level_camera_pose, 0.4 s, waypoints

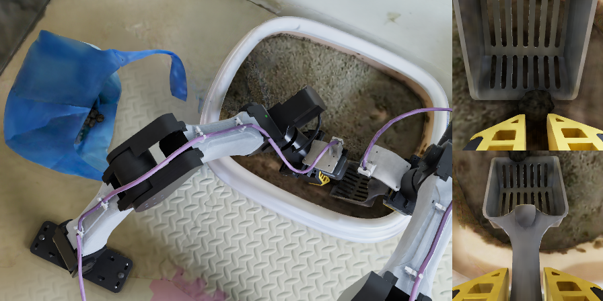R 309 1004 195, -9 99 10, 49 -4 87, 21. L 203 1108 249, 68 63 -38, -48 -2 -88, 11. Camera 1136, 0 97 26, 100 0 0
R577751299491599510549496587021 L551777312568563462452498412011

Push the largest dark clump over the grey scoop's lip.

R577751299491599510550496587000 L552777312569561460451499413011
